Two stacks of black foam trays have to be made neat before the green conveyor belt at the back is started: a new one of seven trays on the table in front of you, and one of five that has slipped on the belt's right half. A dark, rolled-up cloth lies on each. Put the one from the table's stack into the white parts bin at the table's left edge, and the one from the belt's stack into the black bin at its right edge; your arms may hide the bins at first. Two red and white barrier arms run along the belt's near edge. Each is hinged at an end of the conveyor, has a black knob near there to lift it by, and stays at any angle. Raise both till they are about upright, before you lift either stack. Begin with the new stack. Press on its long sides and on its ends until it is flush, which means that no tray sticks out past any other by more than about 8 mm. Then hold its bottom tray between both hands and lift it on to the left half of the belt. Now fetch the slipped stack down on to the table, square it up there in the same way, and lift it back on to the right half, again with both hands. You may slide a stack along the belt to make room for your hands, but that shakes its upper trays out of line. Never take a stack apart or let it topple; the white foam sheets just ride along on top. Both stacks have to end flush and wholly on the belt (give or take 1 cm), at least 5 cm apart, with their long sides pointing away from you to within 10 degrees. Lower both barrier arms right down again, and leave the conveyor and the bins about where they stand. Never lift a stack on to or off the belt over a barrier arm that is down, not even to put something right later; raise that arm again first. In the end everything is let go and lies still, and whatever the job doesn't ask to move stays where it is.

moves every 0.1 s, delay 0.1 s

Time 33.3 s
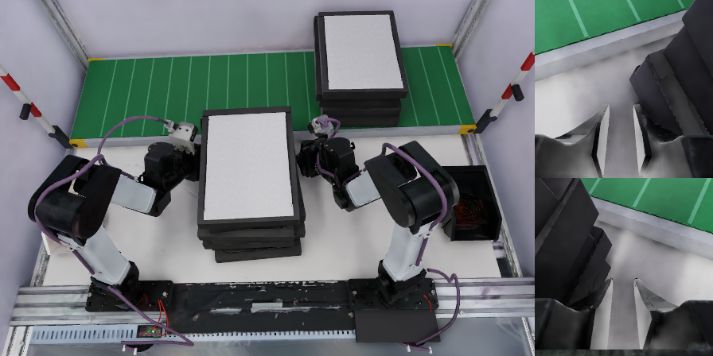C563 R512730391452538579588519544023 L447730390541543580591484462024

R507503496 L505498499501504498500
R507503496 L504498500501503498500
R506503496 L503498500501503498500
R505503497 L503498500501502498500
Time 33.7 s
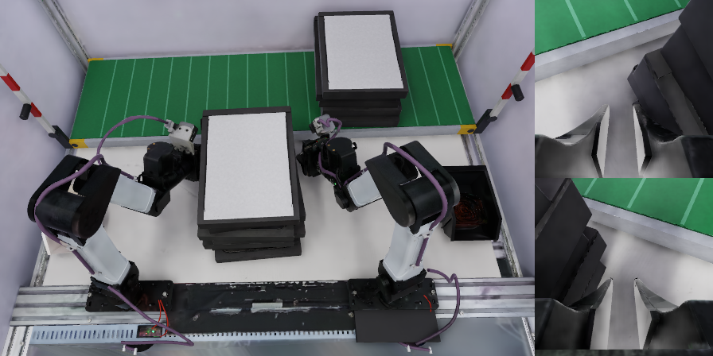C563 R513730390452538579588518544023 L448730389543543579590483460024

R504500499 L502498501
R503498501 L501498501
R503498501 L500498501
R502498501
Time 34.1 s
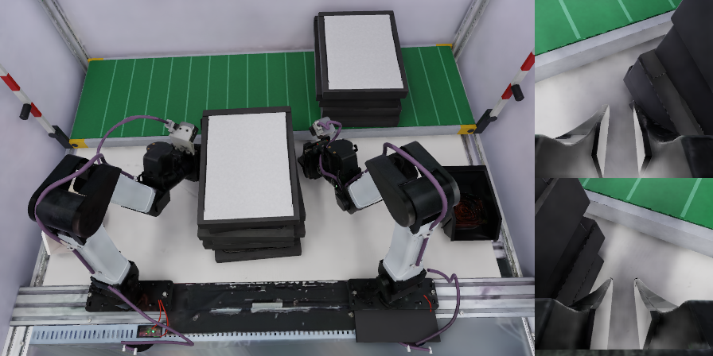C563 R514731390452539579588516545023 L449729389545542579589482459024

R501498501
R500498501
R500498501
R500498501
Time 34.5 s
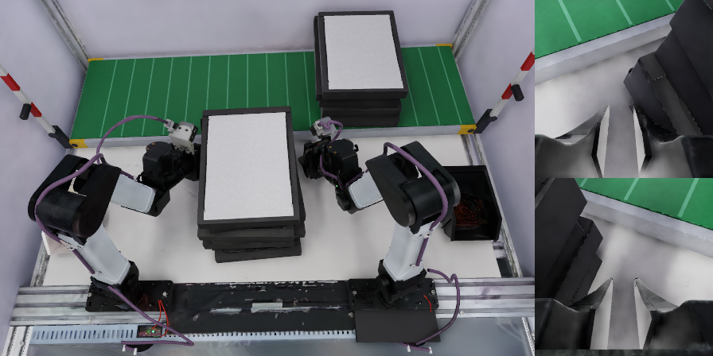C563 R514731390453538579588516545023 L449729389545541579589482458024

hold
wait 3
R511497496497501499500 L482497494498495502500
R523494493494501498500 L464494487496491504500
R530489491492506497507 L456487482495485504507
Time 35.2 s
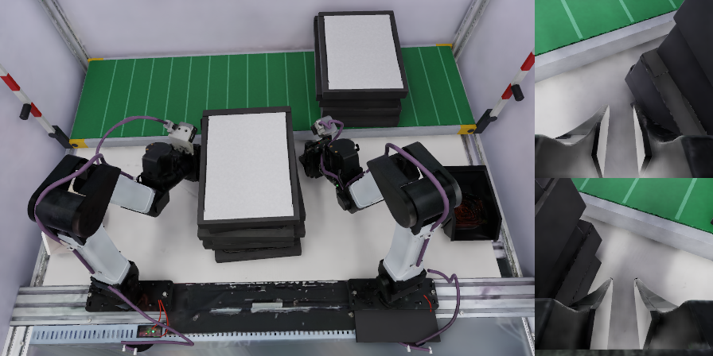C563 R516729390453538580588516544023 L447730388544543579590482460024

R529490489490508495507 L457479481496481505507
R509496484488509495512 L479480481496482505511
R496502483486509494508 L493487479493482505507
R483505487485507495506 L510497484489488503505
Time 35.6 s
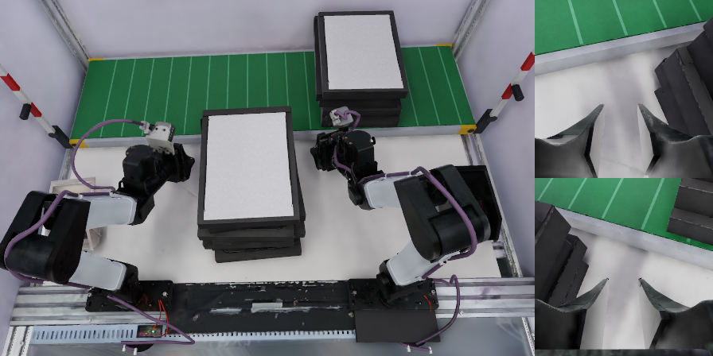C563 R522720389460539583591516537034 L436720385529541586596485475035

R476503493485504496500 L521501489486494502500
R478501499486503498500 L521497501487496501500
R480502500486503498500 L522489508490497500500
R482503499488502498500 L520490508492499499500
